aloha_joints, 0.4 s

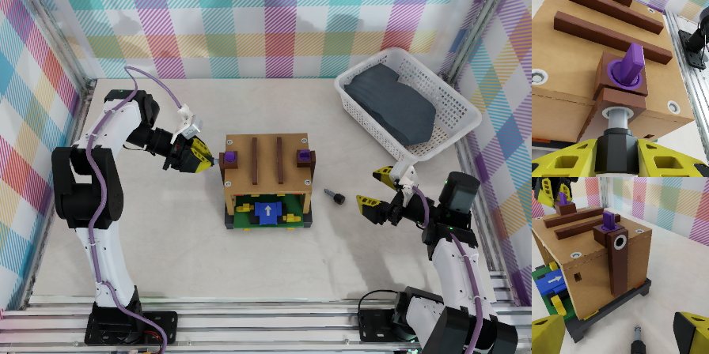R joints -18 55 23 -1 -68 -30, 261 -227 190, 59 78 -21, 80 -60 1, 68. L joints -3 119 97 -84 63 84, 346 139 174, -17 -88 -44, -93 -1 37, 24. Camera -159 -6 967, 50 1 -87, -1 -100 -1
[-0.053, 2.074, 1.685, -1.460, 1.093, 1.463, 0.25, -0.315, 0.956, 0.402, -0.014, -1.189, -0.530, 0.73]

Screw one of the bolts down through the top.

[-0.024, 2.067, 1.691, -1.495, 1.067, 1.522, 0.00, -0.315, 0.956, 0.402, -0.014, -1.189, -0.530, 0.74]
